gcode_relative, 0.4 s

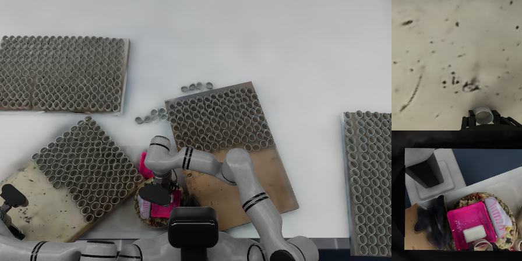R 241 108 157, -11 4 -99, 36 93 0, 34. L 110 660 57, -14 11 -98, -66 -76 1, 34. Camera -16 -12 1341, 38 1 -93, -1 -100 -1

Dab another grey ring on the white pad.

T1 G91 G1 X-2.5 Y1.2 Z-4.6 A0.0 B0.1 C0.2 S26.9
T2 G91 G1 X0.3 Y0.3 Z0.8 A0.2 B0.0 C0.3 S48.2
